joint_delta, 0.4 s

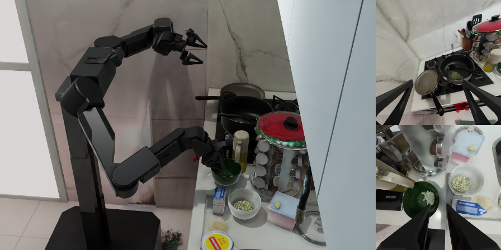R joints -49 42 49 -101 -56 -42 69, 538 -254 135, 59 9 -80, 3 -100 -9, 33. L joints 87 -56 -80 139 34 62 -81, 423 221 374, 94 0 -35, -12 -94 -31, 99. Camera 538 -1553 1206, -8 82 -56, 99 10 0

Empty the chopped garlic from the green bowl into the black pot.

R505491495514476484486499 L500502496503492505494500
